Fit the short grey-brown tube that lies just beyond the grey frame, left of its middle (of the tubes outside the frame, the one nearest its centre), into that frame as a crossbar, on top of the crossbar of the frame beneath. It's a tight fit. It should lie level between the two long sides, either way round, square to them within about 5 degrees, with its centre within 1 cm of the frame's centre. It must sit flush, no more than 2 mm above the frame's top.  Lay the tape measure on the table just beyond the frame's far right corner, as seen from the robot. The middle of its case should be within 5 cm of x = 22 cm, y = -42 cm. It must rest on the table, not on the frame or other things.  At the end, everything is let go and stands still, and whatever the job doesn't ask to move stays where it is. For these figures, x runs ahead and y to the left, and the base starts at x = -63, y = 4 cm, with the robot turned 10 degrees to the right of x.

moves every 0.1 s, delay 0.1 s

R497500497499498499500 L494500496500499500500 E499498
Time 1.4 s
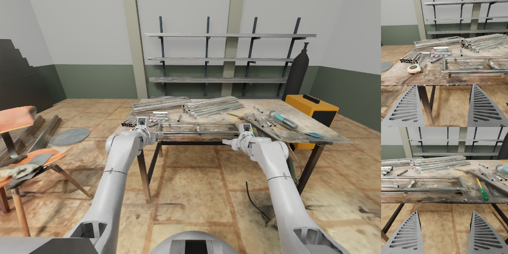C528 R564621437501549587600500499119e551593283 L443613441497544590600503502119e436592284 E500527

R494500494498496498500 L488499492500498500500
R489501489496492496493 L477499485500496500500
R486501486494490495493 L470499480500494500500
R489500488495492495500 L473500481499494500500
R489497489495492495493 L474500481499495500500
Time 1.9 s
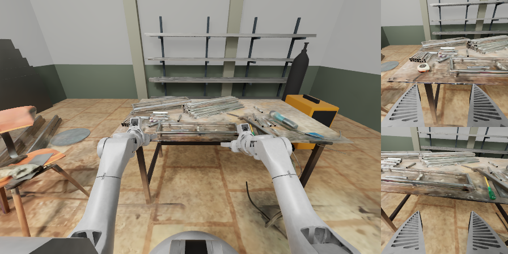C528 R559622432494554584599495510111e556593283 L434611435491543590600503508119e435594280 E500527

R486498487495490495493 L471499480500495500500
R487497487495490495500 L470499479500494500500
R487497487495490495493 L470500479499494501500
R486497487494489495493 L470499479499494500500
R487497487495490495500 L470499479499494500500
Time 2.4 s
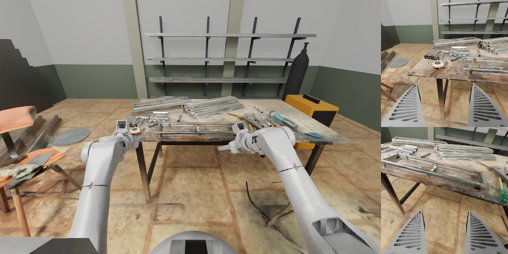C528 R552622425485563576595488528098e565592286 L420610426483544588598503518119e434596274 E500527

R489496488495491495494 L470499479500494500500
R486497486494490495494 L469499479500494500500
R488496488495490495500 L471500479499495500500
R488496488495490495493 L471499479499495500500
R489496487494490494493 L470498479500494500500
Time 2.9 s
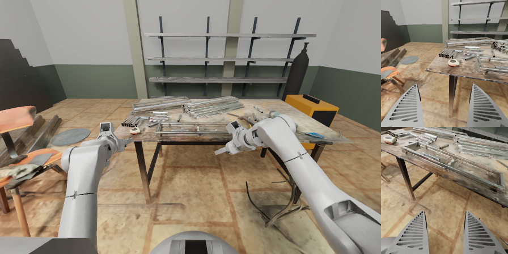C528 R541623416475572564586486550087e578585292 L403608415473544586596503529119e433598267 E500527

R498493491495492492500e544463525 L472498480500494500500
R500492491495492492494e534463524 L472499480499494500500
R500490494496492493493 L471499479499494500500
R495491494496491494500 L471498479500495500500
R491492491496491495493 L471498479500495500500
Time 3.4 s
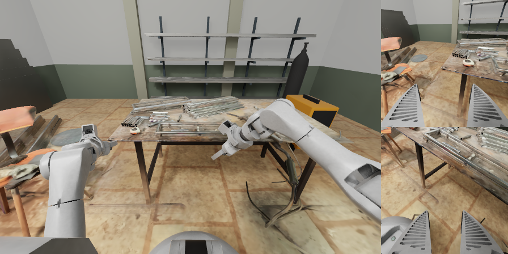C528 R536623409474581552574483565076e592571301 L387606405464544583592503539119e432599263 E500527

R489492491496490495493 L471498479500494500500
R488493490495490495500 L473498481500495500500
R489491493496491495494 L472499480499495500500
R489491493496491495494 L472498480499495500500
R489492492496491495500e503467517 L473497481500495500500
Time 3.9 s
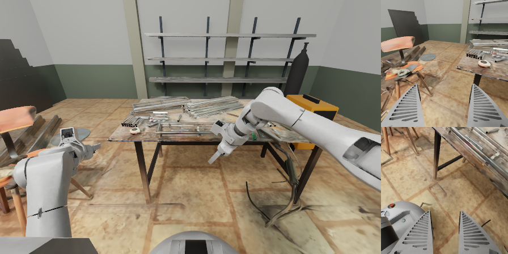C528 R529623401473589537560485579062e595559309 L372605394456544578588503548119e431599259 E500527

R487490493497490495493e502465518 L473497481500495500500
R487486496497490496493 L472498480500494500500
R486488494496491496500 L473497481500495500500
R485490494497490495494 L472498481500495500500
R483492492496489495494 L471497480500495500500
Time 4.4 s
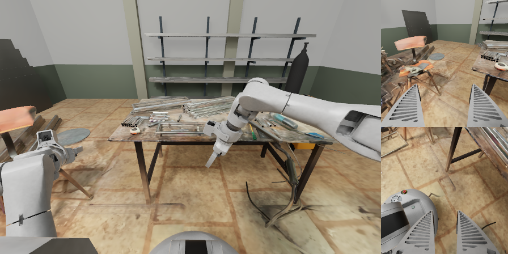C528 R524623395475594525546488588053e593547316 L359604385449544574583503555119e430599257 E500527

R483492492496490496500e489468514 L473497481500495500500
R483491493497490496493e487468514 L474497482500495500500
R483488494497490496493 L476497484500495500500
R484491494497491497500 L479497487500496500500
R488493497498493498500 L484498490
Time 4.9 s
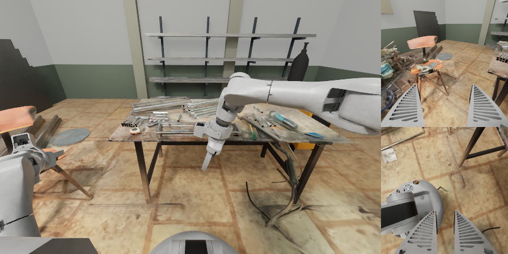C528 R516622388480597511527495596040e586534322 L344602375442544569577503564119e428599255 E500527

R490496496498494497494 L490499494500498499500
R490497495498494497494 L493500496
R490496495498494497500e487483506 L494500496
R492497496498495498500e489483505 L495500497500499500500
R491494498499495499500 L496501498
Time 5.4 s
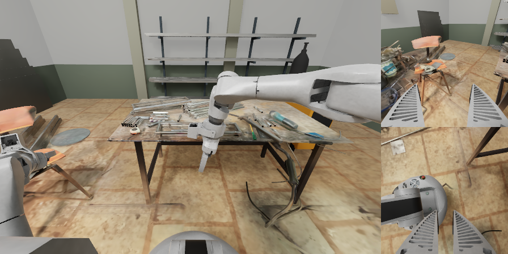C528 R512622385484599505518498598034e580529325 L340601373440544567576503565119e426599255 E500527

R493496498499496499500 L497501498
R494497497499497499500 L498500499
R495498498499497498500
R495499497499496498500
R496498499500497499500
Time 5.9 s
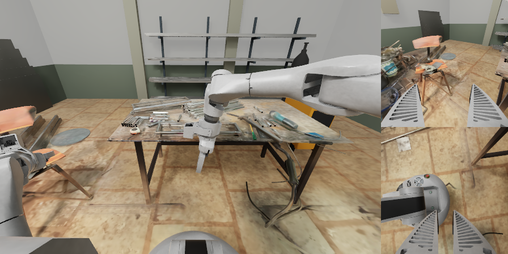C528 R509621382486599501512501599034e577526326 L339601372440544567575503566119e426599255 E500527

R499498501
R500499502
R500499502
hold
R501499502
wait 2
B505501500
B510501500
B515502500
B519503500
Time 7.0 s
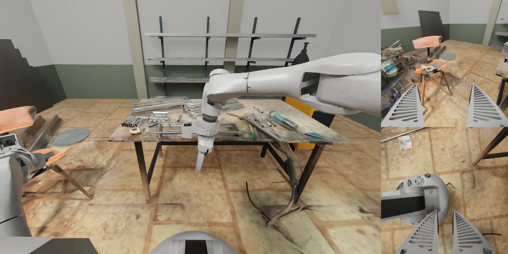C528 R509621383487599501511500599034e576525327 L339601373440544567575503566119e426598256 E500527

B521503500
B522504500
B522504500
B522504500
B522504500
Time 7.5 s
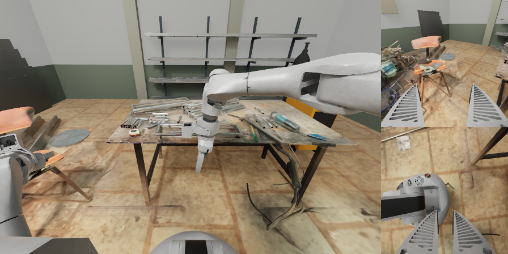C527 R510621384486599501510500600034e578526329 L340602372439544566575503567119e429599256 E500527

B522505500
B522505500
B522505500
B522505500
B522504500
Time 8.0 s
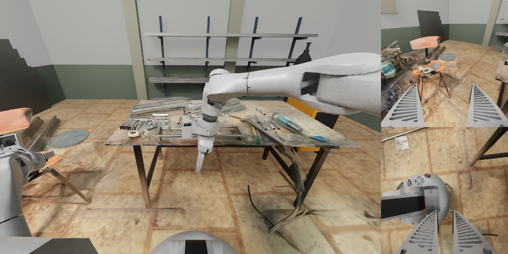C528 R511623386487599501511500599034e578527330 L341604375440544567575503566119e428601258 E500527

B522504500
B522504500
B522504500
B522505500
B522505500
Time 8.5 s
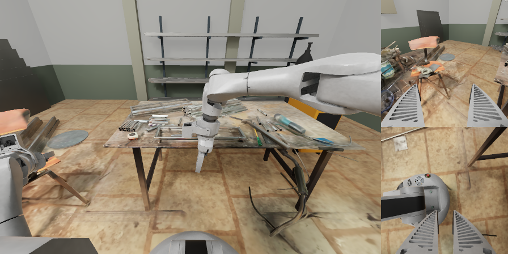C528 R510625383487599501511500599034e577529327 L340606371440544567575503566119e428603255 E500527

B522505500
B522505500
B522504500
B522504500
B522504500
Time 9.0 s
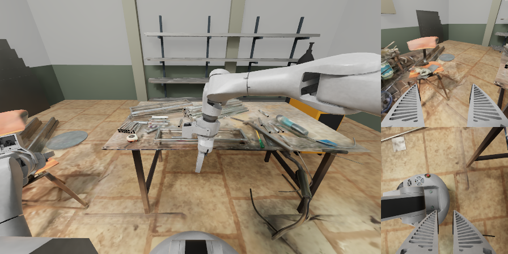C528 R510626385487599501512500599034e577531328 L341607377441544568576503565119e426604259 E500527

B522504500
B522505500
B522505500
B522505500
B522505500
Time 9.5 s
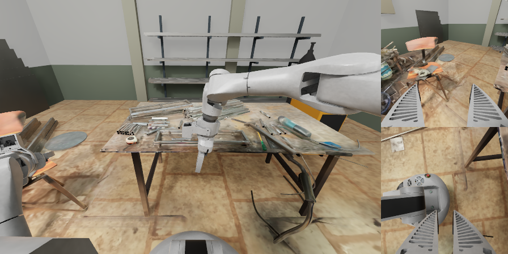C528 R509621384487599501513500599034e575526327 L339602376441544568576503564119e424599258 E500527

B523504500
B523504500
B522504499
B522504500
B522505500
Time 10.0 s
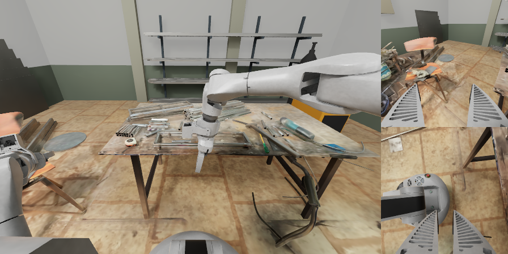C527 R506623386487599501512500599034e573527329 L337603377440544567576503565119e423600259 E500527

B522505500
B522505500
B522505500
B522504500
B522504500
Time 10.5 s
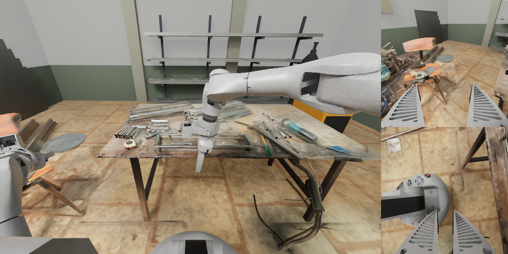C528 R508623380487599501511500599034e575527324 L339604370440544567575503566119e426601253 E500527

B522504500
B522504500
B522505500
B522505500
B522505500
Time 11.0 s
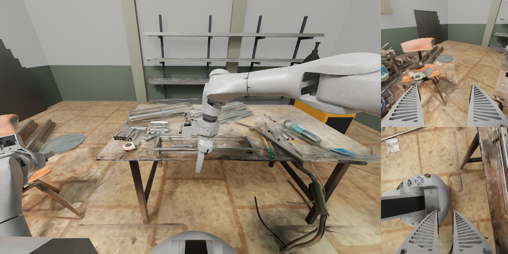C528 R510623384487599501511500599034e577527327 L340603373440544567575503566119e427601256 E500527

B522505500
B522504500
B522504500
B522504500
B522505500
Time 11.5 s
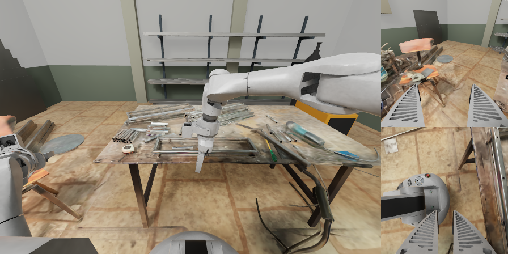C527 R506619383487599501511500599034e573524327 L336600373440544567576503565119e423597256 E500527

B522505500
B523505500
B523505500
B523504500
B522504500
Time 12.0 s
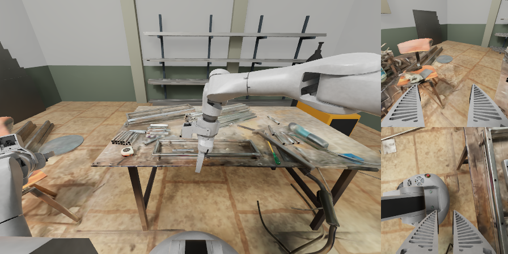C528 R510622383487599501511500599034e577526328 L340603372440544567575503566119e428600255 E500527

B522504500
B522504500
B522505500
B522505500
B522505500
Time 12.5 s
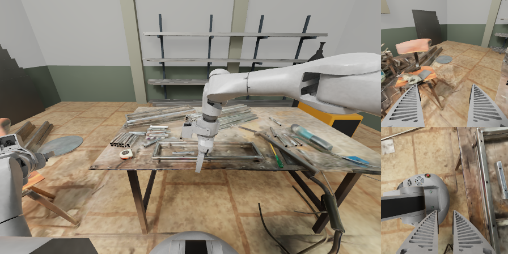C527 R510621385487599501511500599034e578525329 L341602374440544567575503566119e428599257 E500527

B522505500
B522504500
B522504500
B522504500
B522504500
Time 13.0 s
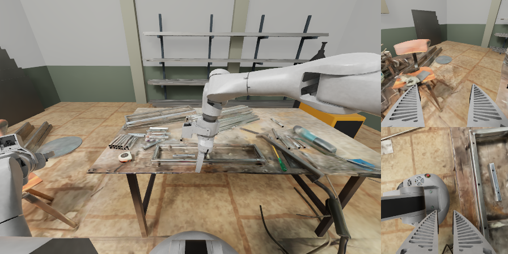C528 R509625385487599501511500599034e577530329 L340606374440544567575503566119e427603257 E500527

B522505500
B522505500
B522505500
B522505500
B522504500
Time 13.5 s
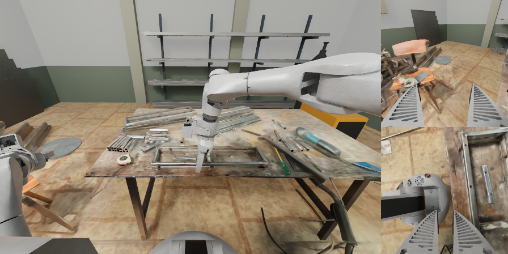C528 R510621384487599501511500599034e577526328 L340602373440544567575503566119e427599257 E500527

B522504500
B522504500
B522505500
B522505500
B522505500
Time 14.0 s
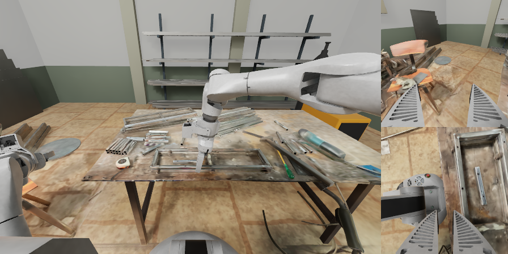C527 R509621385487599501510500599034e577526330 L340602373439544566575503566119e428599257 E500527

B522505500
B522504500
B522504500
B522504500
B522504500
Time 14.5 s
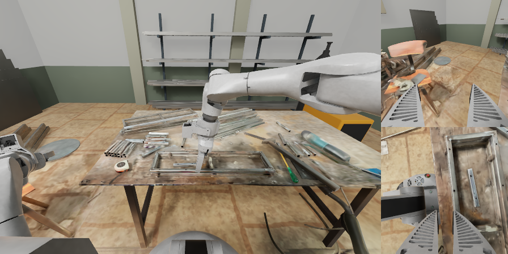C527 R514623384487599501510500599034e581527329 L344604373440544566575503566119e432601256 E500527

B522505500
B522505500
B522505500
B522505500
B522504500
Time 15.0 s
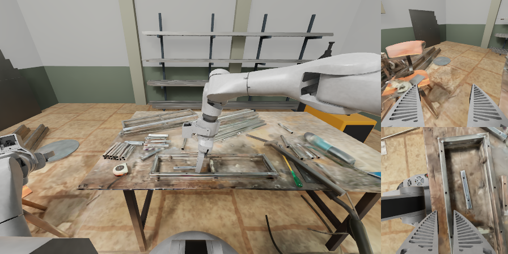C528 R510622385487599501511500599034e577527329 L341603375440544567575503566119e428600258 E500527

B523504500
B523504500
B523505500
B522505500
B522505500
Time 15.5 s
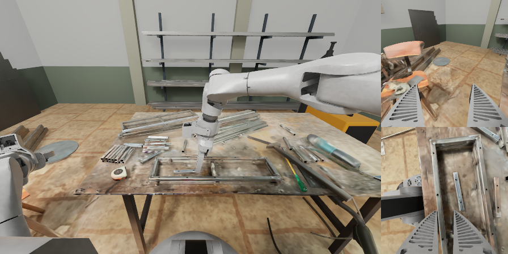C528 R510623385487599501511500599034e577528328 L340604374440544567575503566119e428601257 E500527

B522505500
B522504500
B522504500
B522504500
B522504500
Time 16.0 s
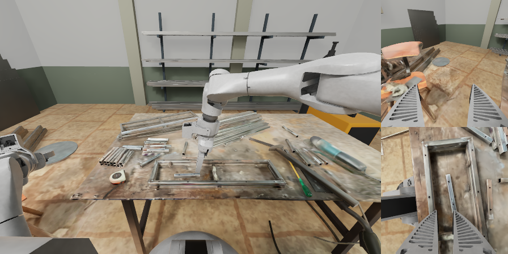C528 R510622384487599501511500599034e576527327 L340603374440544567576503565119e427600256 E500527

B522505500
B522505500
B522505500
B522505500
B522504500
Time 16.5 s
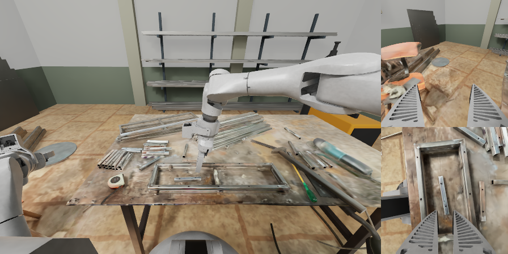C528 R510626380487599501511500599034e577531324 L340607370440544567576503566119e427604253 E500527

B522504500
B522504500
B522504500
B522505500
B522505500
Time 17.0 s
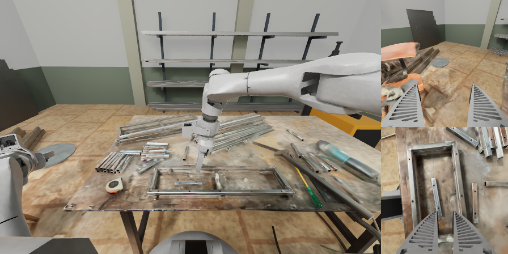C528 R509620383487599501512500599034e575525327 L339601374440544567576503565119e425598256 E500527

B522505500
B522505500
B522504500
B522504500
B522504500
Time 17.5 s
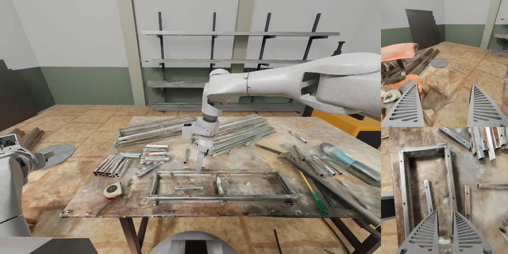C528 R507621382487599501512500599034e574525325 L338602373441544568576503565119e423599255 E500527

B522505500
B522505500
B523505500
B523505500
B523504500
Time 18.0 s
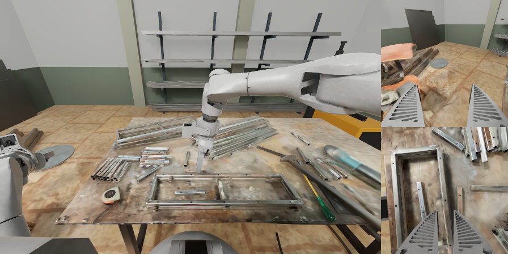C528 R510623384487599501511500599034e578528328 L341604373440544567575503566119e428601256 E500527

B522504500
B522504500
B522504500
B522505500
B522505500
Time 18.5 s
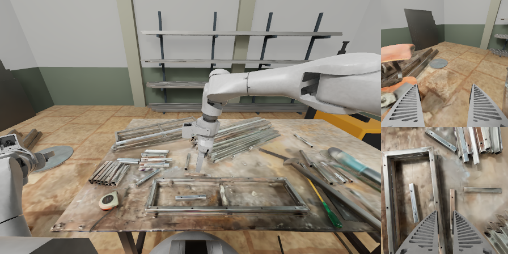C528 R510621383487599501511500599034e577526327 L340602373440544567575503566119e427599256 E500527

B522505500
B522505500
B522504500
B522504500
B517504500
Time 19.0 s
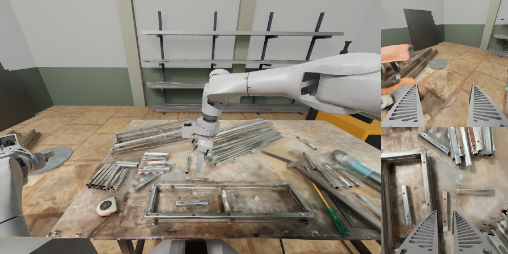C527 R511621388487599501511500599034e578525331 L342601377440544567575503566119e429598259 E500527

B512503500
B508502500
hold
hold
hold
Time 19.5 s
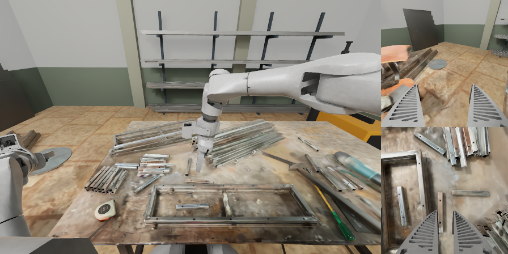C528 R510624383487599501512500599034e577530326 L341605373441544567576503565119e427602256 E500527

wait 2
R500506498
R501512495
R502523491
R502527489
R500521489
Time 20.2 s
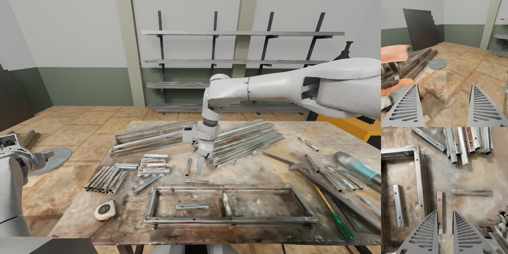C528 R511629382487599503511499599034e578532325 L341605373441544567576503565119e427602255 E500527

R499517492
R499517495
R499516496
R499511497
R499509498
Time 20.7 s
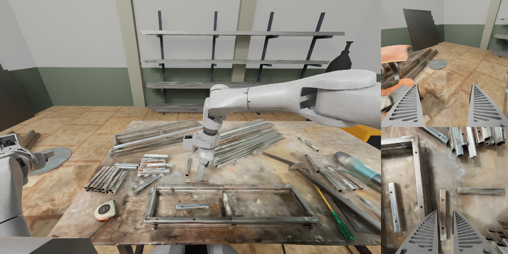C528 R511637380487599502512500599034e579536325 L341605373441544567576503565119e427602255 E500527

R499510499e497500501
R500510499e497501501
R498506500
R498504500
R499506499
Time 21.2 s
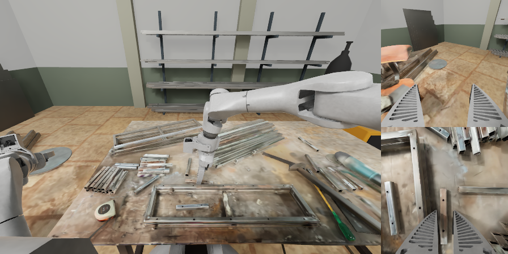C528 R511640379487599501512500599034e578537325 L341605373441544567576503565119e427602255 E500527

R499508499
R499506499499500500466
R499504499499500500466
R500503499500500500486
R501503499500500500486
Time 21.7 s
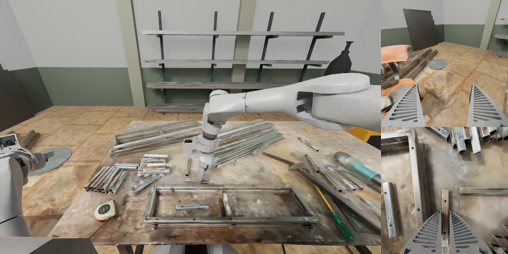C528 R511641380486599501512501599015e578538325 L341605373441544567576503565119e427602255 E500527

R501503499500500500486
R500503498
R500503498
R500503498
R501503498
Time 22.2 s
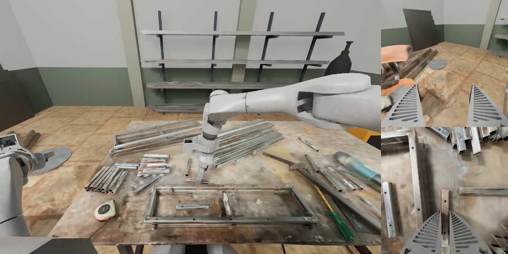C528 R511641380486599502512500599015e578537325 L341605373441544567576503565119e427602255 E500527

R501503498
R500503498
R500503498
R500503498
R500497499
R501491499
R501478498499499499490
R500467499
R503471498500494500490
R506479494500489500490
R510488493501484500490
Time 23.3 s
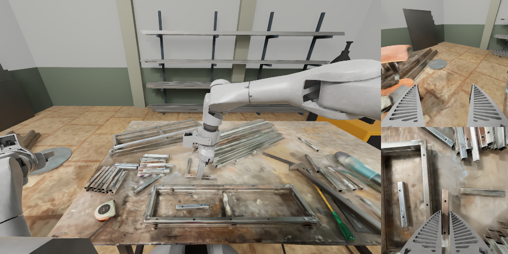C528 R512631377487599499504502600015e581531325 L341605373441544567576503565119e427602255 E500527

R510492491502481500490
R511495490501480500490
R510495489501480500490
R510495490501480500490
R511495489501480500490
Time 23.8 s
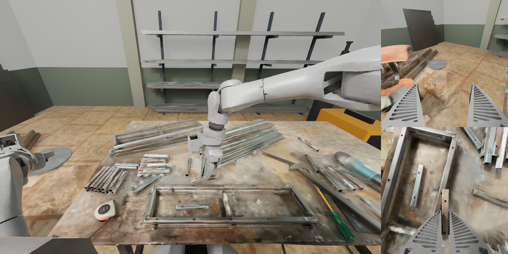C528 R517629371488599496469500595015e589525322 L341605373441544567576503565119e427602255 E500527

R511496489501480500490
R511496488500480500490
R511496489500480500490
R511496489501480499490
R511497488501480499490e507487496
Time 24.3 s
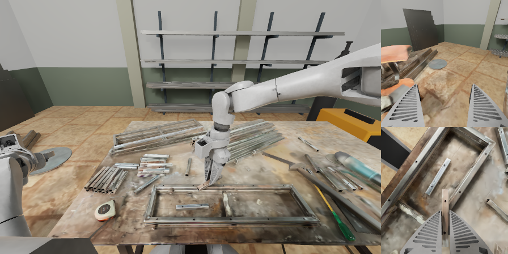C528 R522628365491599493438500578015e595521320 L341605373441544567576503565119e427602255 E500527

R511497488500480500490e506485496
R510494491501479500490
R510494491502479500490
R511496489501480500490
R512497488500480499490
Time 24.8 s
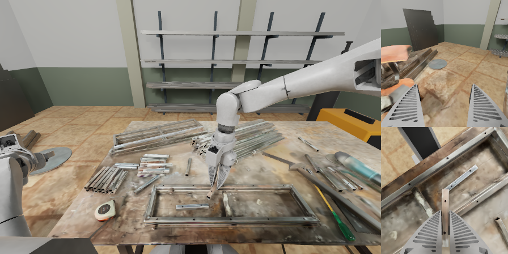C528 R527627359494599491414499551015e598517318 L341605373441544567576503565119e427602255 E500527

R512498488500480499490e502487498
R512498488500480499490e501484497
R509494492501481500490
R508495493501484500490
R507498493501487500490
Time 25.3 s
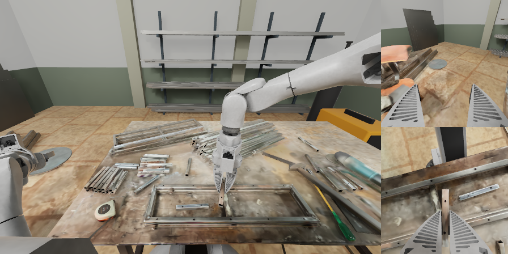C528 R531627353498600490403501523015e599513317 L341605373441544567576503565119e427602255 E500527

R506499494501490500490
R505500495500491500490e498489499
R505500495500492500490e497488500
R504498499501492500490
R503500498501494500490
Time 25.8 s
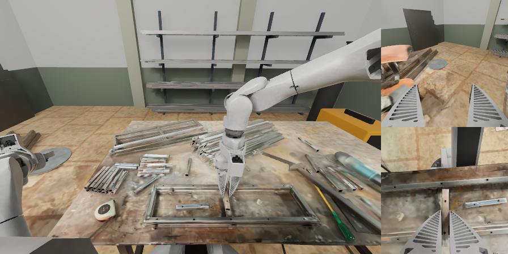C528 R534627350500600491400500505015e599511316 L341605373441544567576503565119e427602255 E500527

R503503498500495500490
R502502499
hold
hold
hold
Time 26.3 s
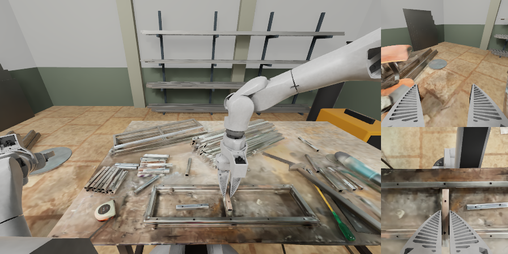C528 R534627349500600491400500501015e600510316 L341605373441544567576503565119e427602255 E500527

R502504499
R503506499
R502508498
R502509498
R501509498
R501509499
